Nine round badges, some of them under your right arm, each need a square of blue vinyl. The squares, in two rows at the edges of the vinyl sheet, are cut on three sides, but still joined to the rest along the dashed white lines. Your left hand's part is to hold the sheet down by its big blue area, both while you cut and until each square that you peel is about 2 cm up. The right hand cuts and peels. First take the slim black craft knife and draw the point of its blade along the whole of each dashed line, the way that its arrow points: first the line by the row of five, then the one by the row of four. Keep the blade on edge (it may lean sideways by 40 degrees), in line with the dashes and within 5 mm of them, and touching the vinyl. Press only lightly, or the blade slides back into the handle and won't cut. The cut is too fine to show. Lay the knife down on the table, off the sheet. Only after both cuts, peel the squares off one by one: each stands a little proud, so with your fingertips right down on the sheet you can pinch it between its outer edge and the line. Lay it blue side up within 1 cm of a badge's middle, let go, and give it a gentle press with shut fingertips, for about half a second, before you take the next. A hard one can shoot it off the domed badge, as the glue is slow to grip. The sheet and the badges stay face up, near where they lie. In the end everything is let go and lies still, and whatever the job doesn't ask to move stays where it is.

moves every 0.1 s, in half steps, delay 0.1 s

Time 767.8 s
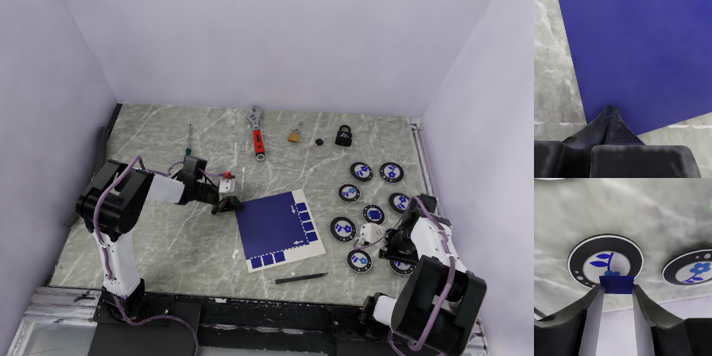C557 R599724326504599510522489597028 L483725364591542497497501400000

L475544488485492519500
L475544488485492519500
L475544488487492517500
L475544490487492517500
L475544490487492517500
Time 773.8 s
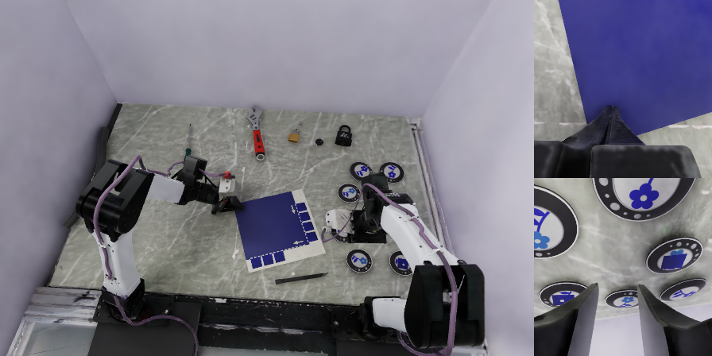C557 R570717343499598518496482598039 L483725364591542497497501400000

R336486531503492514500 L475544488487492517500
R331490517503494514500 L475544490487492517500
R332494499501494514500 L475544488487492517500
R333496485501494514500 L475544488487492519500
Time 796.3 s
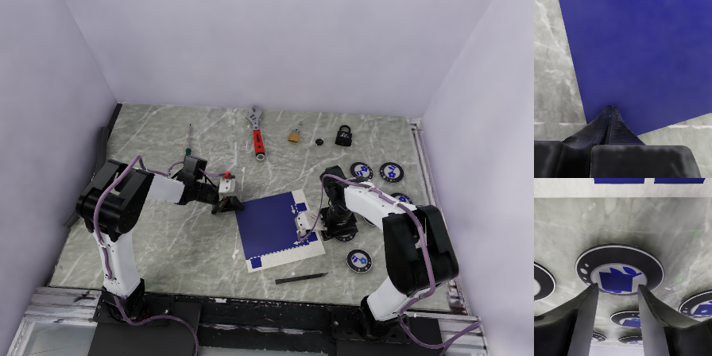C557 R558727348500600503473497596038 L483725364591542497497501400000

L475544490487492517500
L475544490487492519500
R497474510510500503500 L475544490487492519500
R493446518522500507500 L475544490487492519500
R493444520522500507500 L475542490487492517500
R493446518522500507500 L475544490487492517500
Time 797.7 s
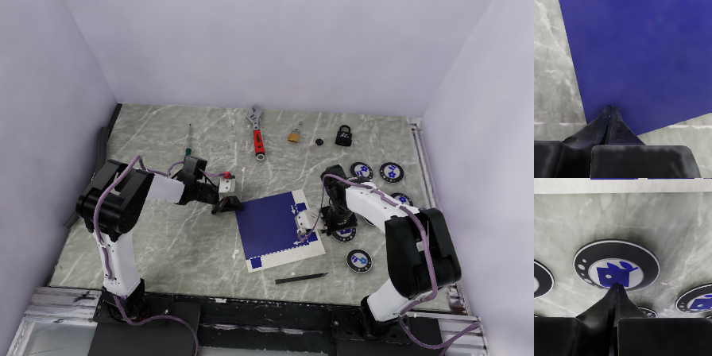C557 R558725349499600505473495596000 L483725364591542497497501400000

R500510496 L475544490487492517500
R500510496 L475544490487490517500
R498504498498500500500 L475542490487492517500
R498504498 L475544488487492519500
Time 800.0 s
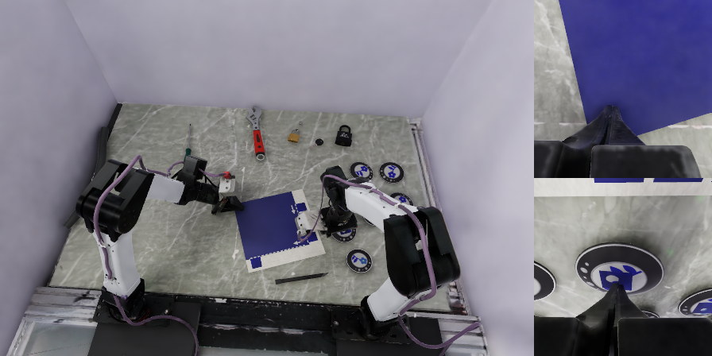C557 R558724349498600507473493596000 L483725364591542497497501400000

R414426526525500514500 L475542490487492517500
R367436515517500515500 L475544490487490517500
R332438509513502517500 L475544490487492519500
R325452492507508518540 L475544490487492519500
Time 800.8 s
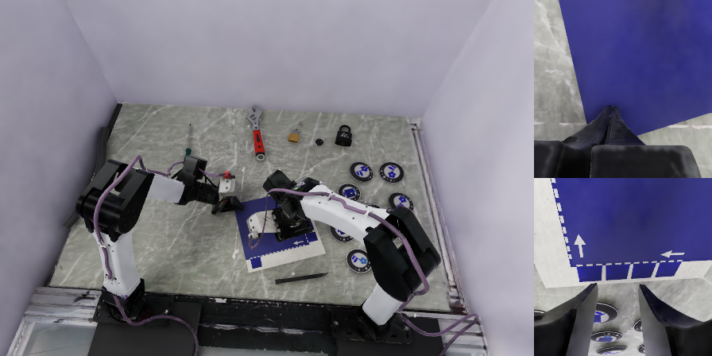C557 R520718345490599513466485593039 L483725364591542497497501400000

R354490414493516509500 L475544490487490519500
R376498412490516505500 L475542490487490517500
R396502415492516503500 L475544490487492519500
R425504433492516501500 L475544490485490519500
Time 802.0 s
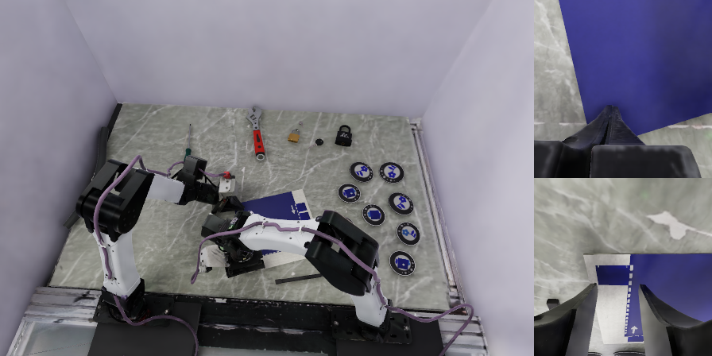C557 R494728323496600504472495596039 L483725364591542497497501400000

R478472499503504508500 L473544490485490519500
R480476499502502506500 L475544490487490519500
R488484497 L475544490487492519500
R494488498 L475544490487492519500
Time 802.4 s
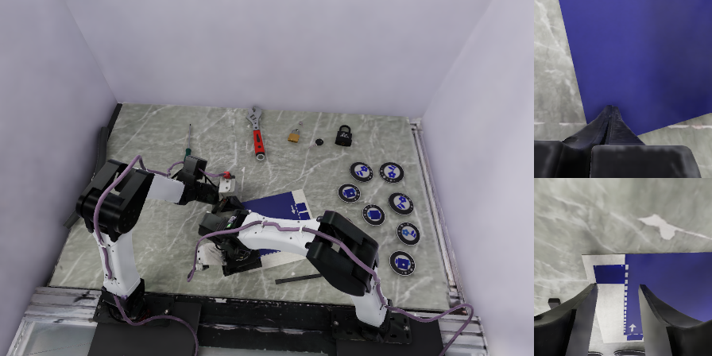C557 R491726324494600505473494596039 L483725364591542497497501400000

R498492500 L473544490487490519500
R500494500 L475544490487490519500
R500496502 L475544490487490519500
R498496502 L473544490487490519500
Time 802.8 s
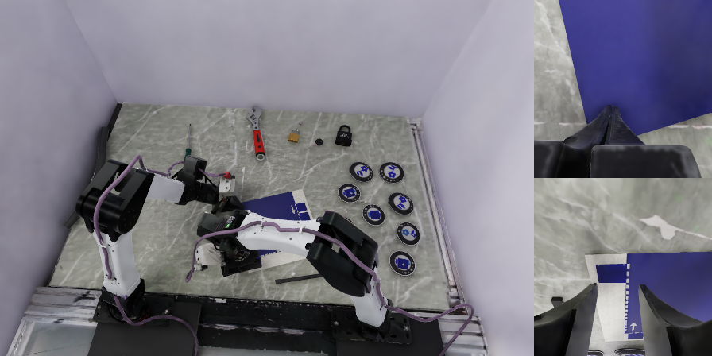C557 R491725323494600505473494596039 L483725364591542497497501400000

R498496502 L473544490485490519500
R498496502 L473544490485490519500
R498496502 L475544490487490519500
R498496502 L475542490487490519500
R498496500 L475544490487490519500
R498496500 L473544490487490519500
R500496500 L473544490485490519500
L473544490485490519500
L473544490485490519500
L475544490487490519500
L475544490487492519500
R502504500 L475544490487492519500
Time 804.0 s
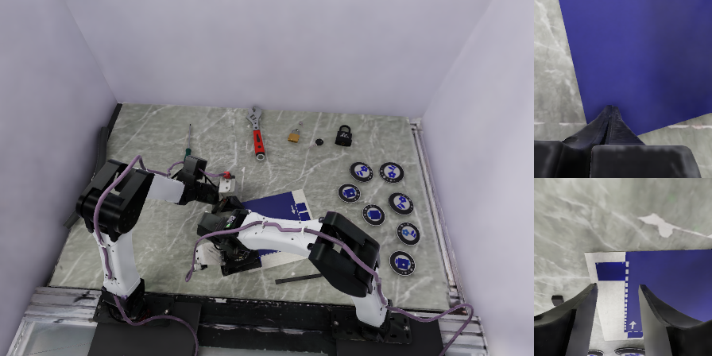C557 R491725323494600505473493596039 L483725364591542497497500400000

R502504500 L473544490487490519500
R508518497498500494500 L475544490487490519500
R512534495495500490500 L475544490487490519500
R516548493493500484500 L475544490487490519500
R521562491491500481500 L473544490487490519500
R527574486488500477500 L473544490485490519500
R529576486488500477500 L473544490485490519500
R523558488491500483500 L473544490485490519500
R517544491493500486500 L475544490487490519500
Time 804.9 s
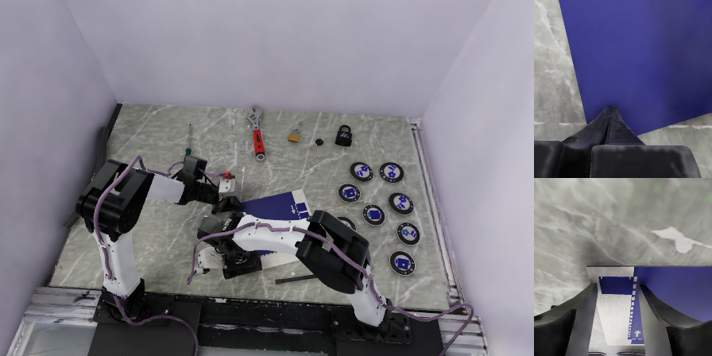C557 R493730322500600502473498596039 L483725364591542497497501400000

R517542491493500486460 L475544490487492519500
R517542491493500486460 L475544490487492519500
R517542491493500488473 L473544490487490519500
R515542491493500488473 L475544490487490519500
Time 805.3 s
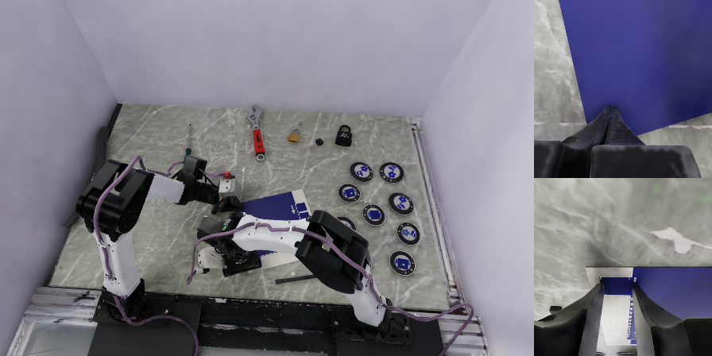C557 R493730322500600502473498596028 L483725364591542497497501400000

R517542491493500488473 L475544490487490519500
R506510494498500498490 L475544490487490519500
R496478500503500508490 L473544490487490519500
R490462501505500512490 L473544490485490519500
R486444505507500518490 L473544490485490519500
R514428525509500521490 L473544490485490519500
R543420545511500521490 L475544490487490519500
R592436560511500513490 L475542490487492519500
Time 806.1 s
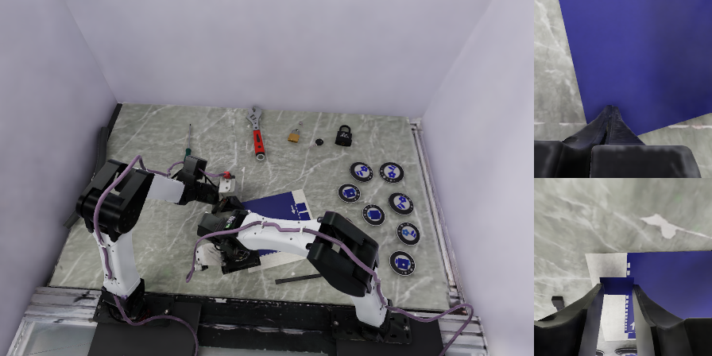C557 R493722324492600505473493596028 L483725364591542497497501400000

R621452574511500507490 L475544490487492519500
R641474565510496499490 L473544490487490519500
R646486554510492497490 L475544490487490519500
R649492538510490495490 L475544490487490519500
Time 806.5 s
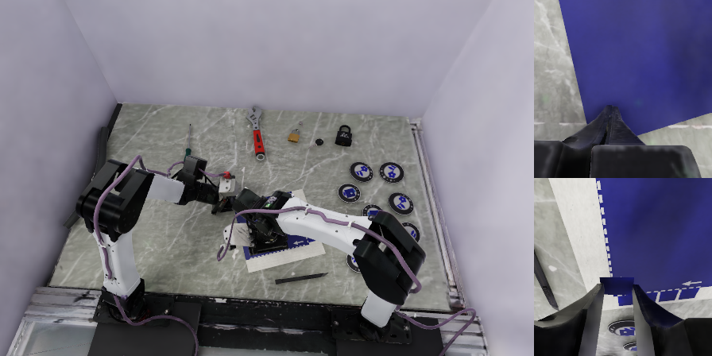C557 R511716333489599509478489597028 L483725364591542497497501400000

R648494530512488497490 L473544490487490519500
R647498516512488497490 L473544490487490519500
R649502506514488495490 L473544490485490519500
R646512490514488493490 L473544488485490519500
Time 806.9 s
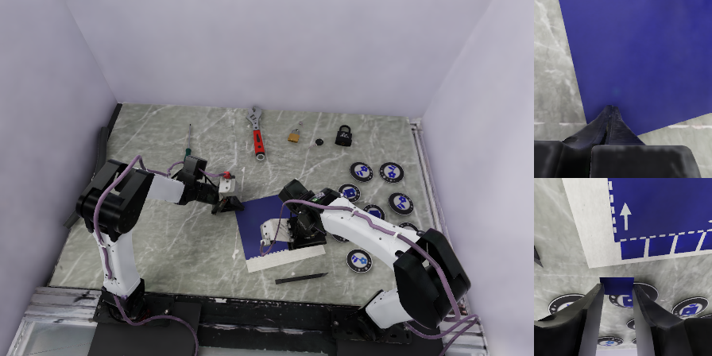C557 R536715336491599512479486597028 L483725364591542497497501400000

R643518478514488493490 L473544490487490519500
R624528470509488491490 L475544490487492519500
R606534467507486489490 L475544490487492519500
R568538471497486488490 L475544490487492519500
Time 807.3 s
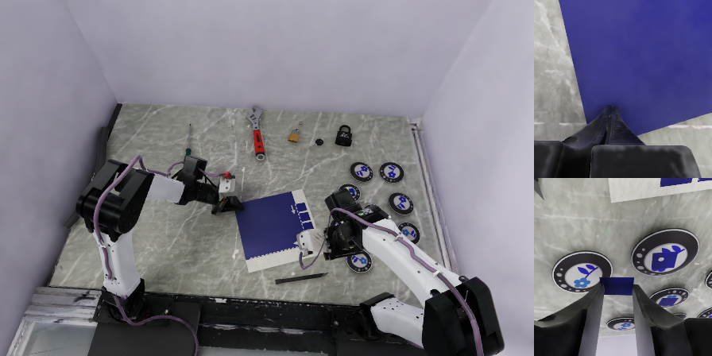C557 R560718330494598518479481596028 L483725364591542497497501400000

R546542473491486489490 L475544490487490519500
R525532486489488491490 L475542490487490519500
R517528489489492493490 L475544490487490519500
R512520495494494494490 L473544490487490519500
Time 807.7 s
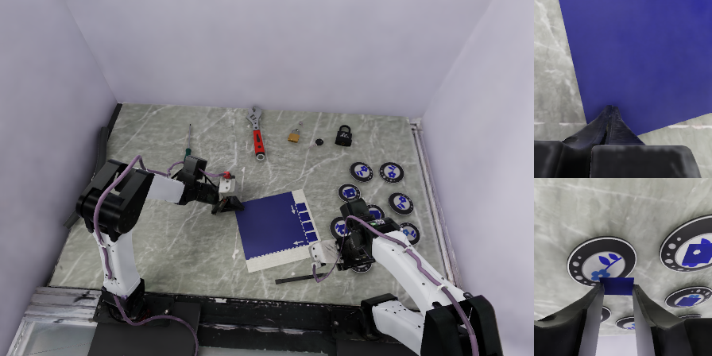C557 R565722327496599513474486596028 L483725364591542497497501400000

R508516497496496496490 L473544490487490519500
R508514497 L473544490485490519500
R508512497 L473544490485490519500
R508512497 L473544490487490519500
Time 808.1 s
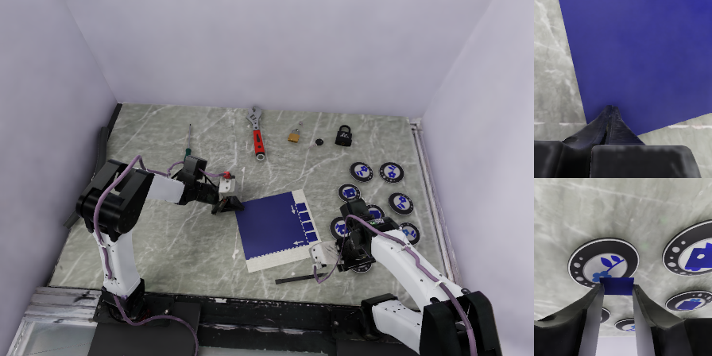C557 R565722327496599513473487595028 L483725364591542497497501400000

R508512495 L475544490487490519500
R508510497 L475544490487492519500
R506506500 L475544490487490519500
R504502502 L473544490487490519500
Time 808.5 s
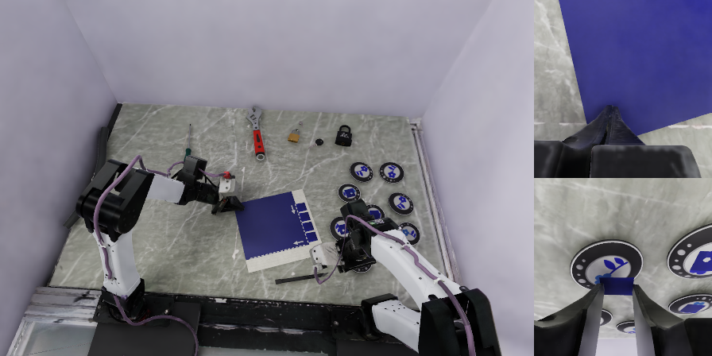C557 R566724326497599511473488595028 L483725364591542497497501400000

L475544490487490519500
L473544490487490519500
L473544490485490519500
L473544490485490519500
R503512492492502497490 L475544490487490519500
R505522484484502495490 L475544490487492519500
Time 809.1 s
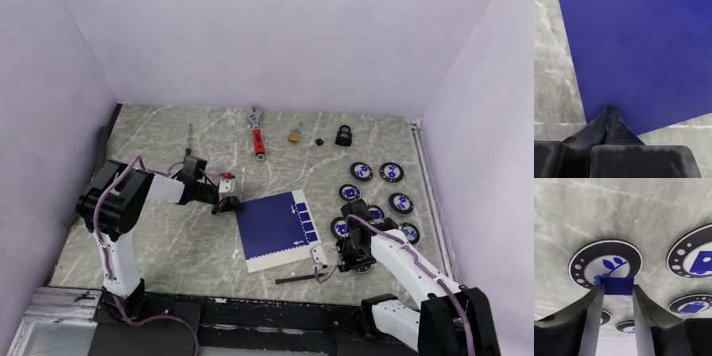C557 R566724326497599511472489595028 L483725364591542497497501400000

R505526482482502495490 L475544490487490519500
R503520486486502495490 L473544490487490519500
R502508494494502498490 L475544490487490519500
L473544490487490519500
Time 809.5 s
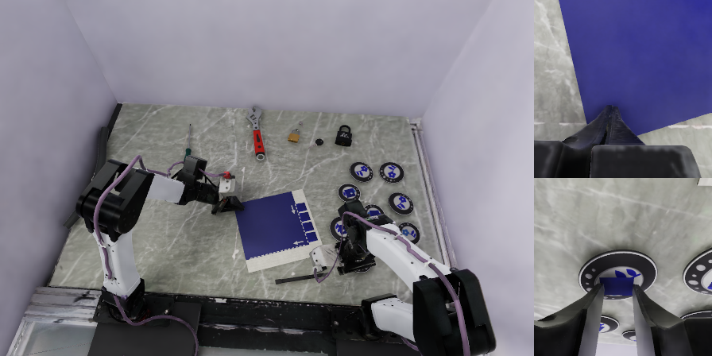C557 R567728324500600502472498596028 L483725364591542497497501400000

R498498498500500500514 L473544490487490519500
R500498498500502500510 L473544490485490519500
R500498498500502500509 L473544488485490519500
L475544488485492519500
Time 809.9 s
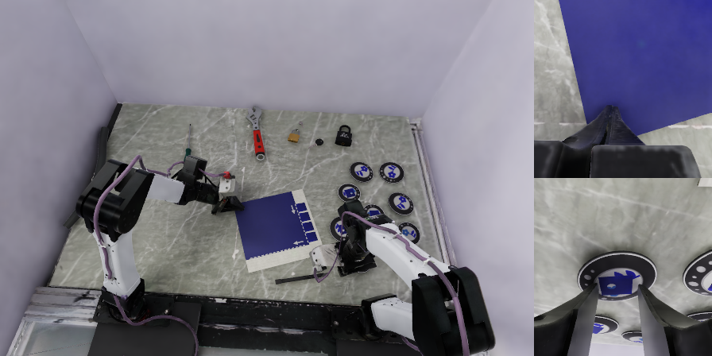C557 R567728324500600503472497596038 L483725364591542497497501400000

L475544490487492519500
L475544490487492519500
R495478512514500503500 L475544490487490519500
R492456527529500508500 L475544490487490519500
R492456527531500508500 L475544490487490519500
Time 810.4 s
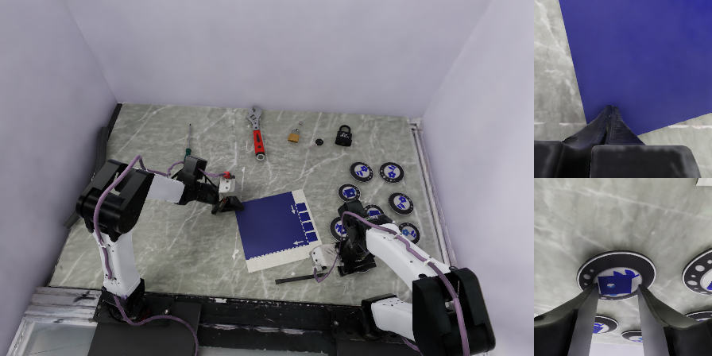C557 R567727325499600505472495596037 L483725364591542497497501400000

R495466518522502507500 L473544490487490519500
R496486506508500501500 L473544490485490519500
L473544490485490519500
R501512490490500499462 L473544490487490519500
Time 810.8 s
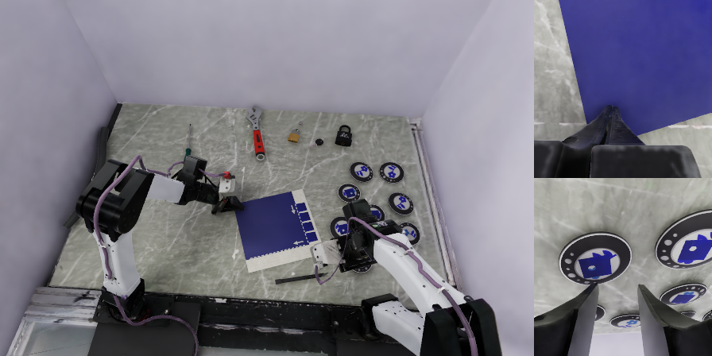C557 R566722329496598518473482594037 L483725364591542497497501400000

R505524482482502495462 L475544490487490519500
R505530478478502495477 L475544490487492519500
R503528480478500495500 L475544490487490519500
R503520484484502497500 L473544490487490519500
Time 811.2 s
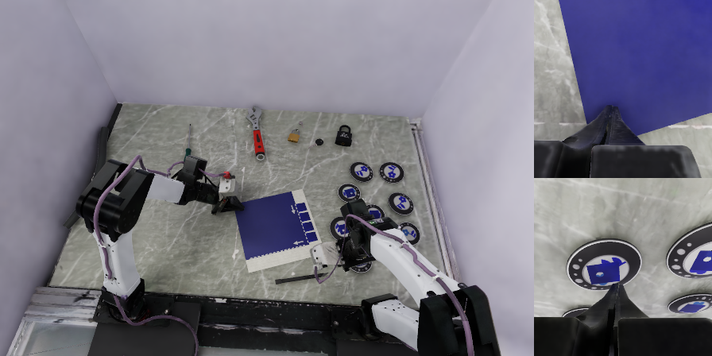C557 R567725326498600509472491596000 L483725364591542497497501400000

R501516488488500497500 L475544490487490519500
R501512490490500499500 L473544490487490519500
R501510492492500499500 L473544490485490519500
R501510492492502499500 L473544490485490519500
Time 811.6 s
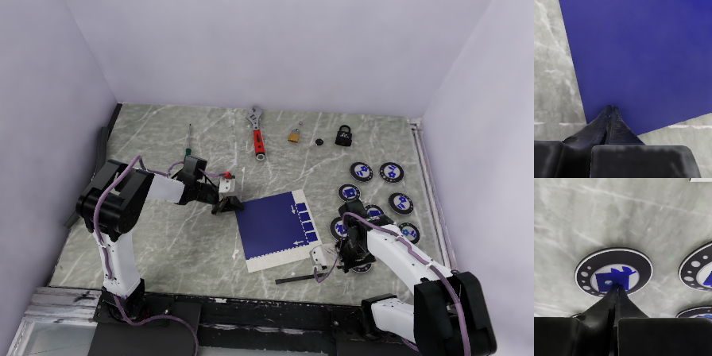C557 R567727325500600504472496596000 L483725364591542497497501400000

R499510492492500499500 L475544490485490519500
R499508492494500498500 L475544490487492519500
R500506494 L475544490487492519500
R500506494 L475542490487490519500
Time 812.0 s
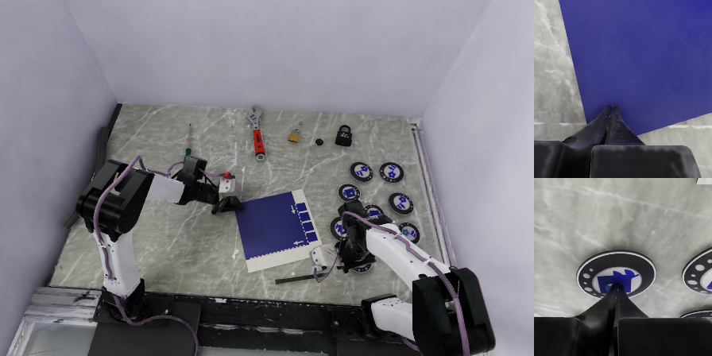C557 R567728324500600503472497596000 L483725364591542497497500400000

R502506494 L475542490487490519500
R502506494 L475542490487490519500
R502506494 L473544492487490519500
R500506494 L473544490487490519500
R500506494 L473544490487490519500
R496488506506500502500 L473544490487490519500
R495472516518502505500 L473544490487490519500
R494460524527502508500 L473544490487490519500
R492452527533502510500 L475544490487492519500
R488450527529514510500 L475544488485492519500
R482452527523526512500 L475544490487490519500
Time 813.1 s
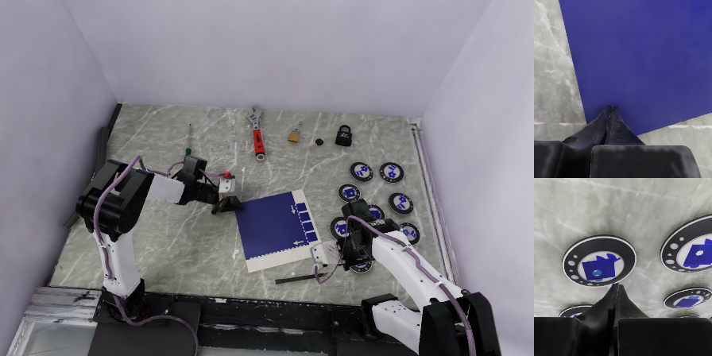C557 R566722328496598517473483595000 L483725364591542497497500400000

R478460528511546517500 L475544490487490519500
R470460534507558520500 L475544490487490519500
R465462540503568522540 L473544490487490519500
R458472537497572522540 L473544490485490519500
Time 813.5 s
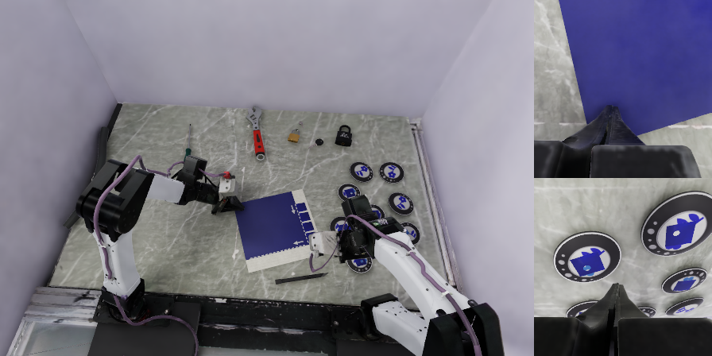C557 R563717332494597523496477597006 L483725364591542497497500400000

R456480535495576522533 L473544490485490519500
R452482535495578522500 L473544490485490519500
R448486538495578522500 L475544490487490519500
R445486540497578520500 L475542490487492519500
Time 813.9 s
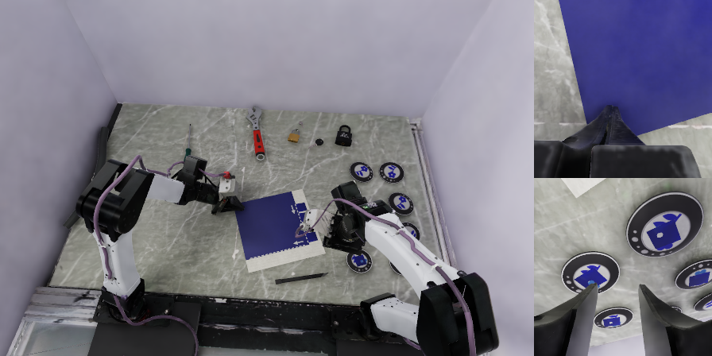C557 R558716334495598520531483594039 L483725364591542497497500400000

R439490542497578520500 L475544490487492519500
R435492542497578520500 L473544490487490519500
R431496545497580518500 L475542490487490519500
R429498547497580518500 L475544490487490519500
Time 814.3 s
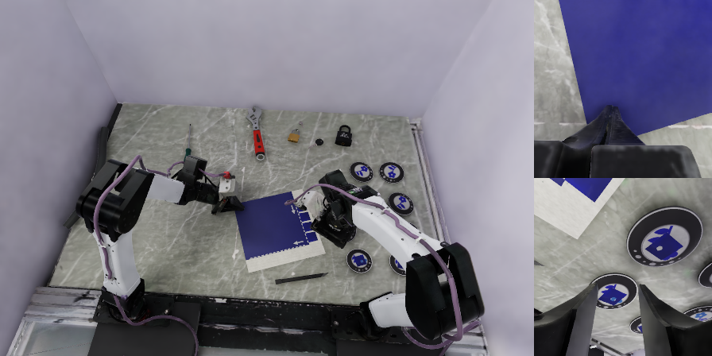C557 R552717337496599516558489580039 L483725364591542497497500400000

R425502549497580518500 L475544490487490519500
R423506549497580516500 L473544490487490519500
R429512545497574514500 L473544490485490519500
R431516543497566512500 L473544490485490519500
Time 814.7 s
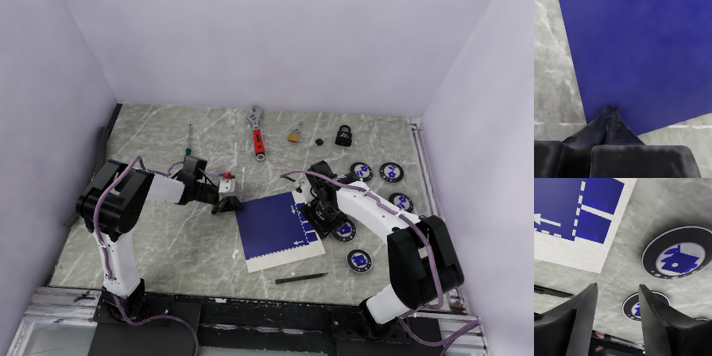C557 R542720342497599512586496551039 L483725364591542497497500400000

R444518534497554508500 L473544490487490519500
R454518529496542506500 L475544490487490519500
R466514524498528504500 L475544490487490519500
R473512522500518504500 L473544490487490519500
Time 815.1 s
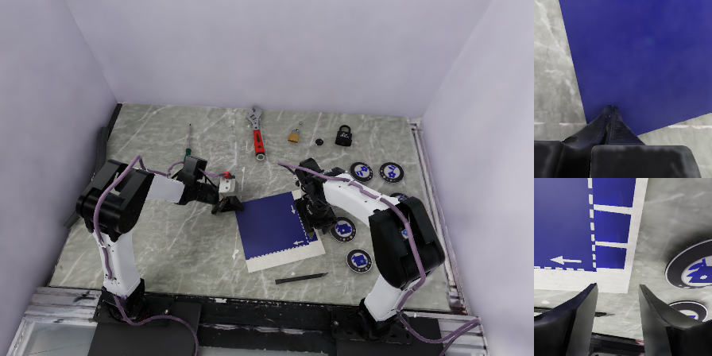C557 R537724343500600507595498532039 L483725364591542497497500400000

R479504521502512504500 L473544490485490519500
R480498523504506506500 L473544490485490519500
R482492523506504506500 L475544488485490519500
R482492525508502505500 L475544490487490519500
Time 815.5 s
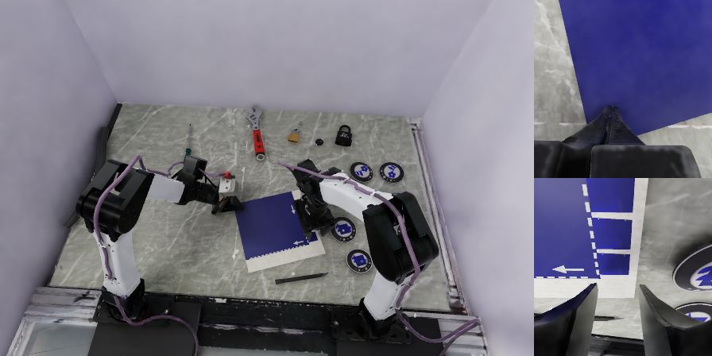C557 R536726342501600505596498528039 L483725364591542497497500400000

R482492523506502506500 L475544490487490519500
R482492523506502506500 L473544490487490519500
R483492521506500504500 L473544490485490519500
R489496513 L473544490485490519500
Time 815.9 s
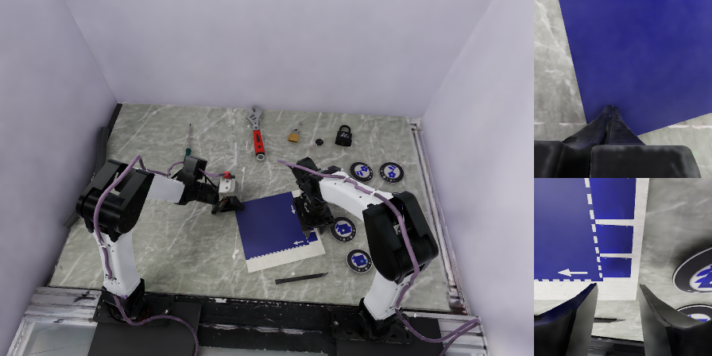C557 R535725345499600508596499527039 L483725364591542497497500400000

R494500502 L473544490487490519500
L475544490487490519500
L475544490487492519500
L475544490487490519500
R504514494494500498500 L473544490487490519500
R505528490490500495500 L475544490487490519500
R507540483485500493500 L473544490487490519500
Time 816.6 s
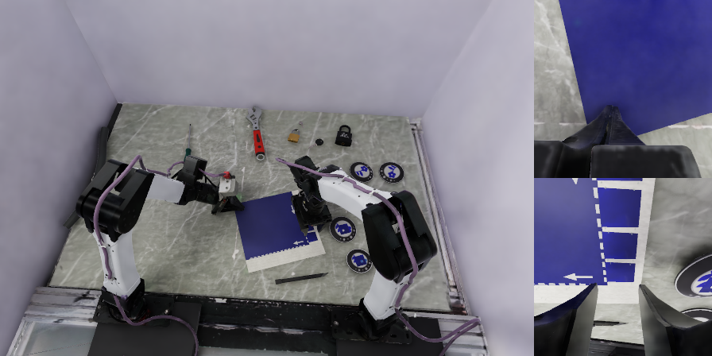C557 R534726345500600507596499527039 L483725364591542497497500400000

R509544481483500493500 L473544490485490519500
R509542481483500493500 L473544490485490519500
R509540479483500493500 L473544490487490519500
R509532481488500495500 L475544490487492519500
